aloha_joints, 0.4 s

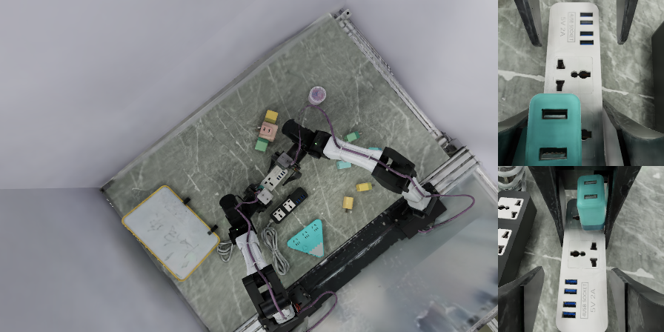R joints 24 134 93 -14 -72 -52, 393 36 54, -22 94 -26, 98 22 -3, 68. L joints -11 118 58 10 59 46, 387 93 18, 17 -91 -39, -98 -18 0, 50. Camera 408 153 1347, 6 -5 -100, -61 -79 0
[-0.197, 2.062, 1.020, 0.173, 1.023, 0.794, 0.54, 0.425, 2.345, 1.615, -0.236, -1.253, -0.907, 0.73]

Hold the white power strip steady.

[-0.202, 2.066, 0.995, 0.082, 0.982, 0.813, 0.38, 0.454, 2.426, 1.558, 0.021, -1.214, -0.792, 0.39]
